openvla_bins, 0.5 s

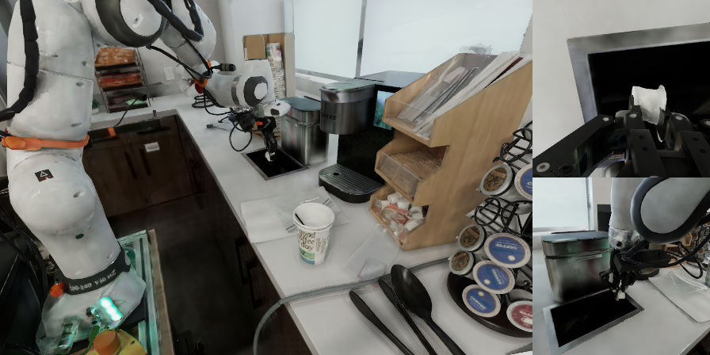R 21 -83 998, 16 84 52, -26 -47 84, 19. Camera 480, -8 -87 -49

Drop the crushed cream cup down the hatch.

128 133 133 129 128 127 1
